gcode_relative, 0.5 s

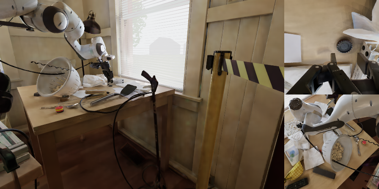R 810 213 44, 25 -8 -96, 28 96 0, 43. Camera -25 -707 283, 78 56 -28, 58 -81 0

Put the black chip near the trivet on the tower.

G91 G1 X-0.8 Y-0.3 Z-4.4 A0.0 B0.0 C0.0 S42.6
